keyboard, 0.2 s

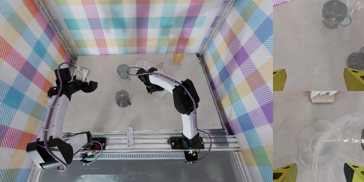R 139 785 463, 41 88 23, 91 -41 -4, 57. L -289 633 434, 31 65 70, 91 0 -41, 70. Camera 854, -1 87 50, 100 1 0

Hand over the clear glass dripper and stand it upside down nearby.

R> a1 r2
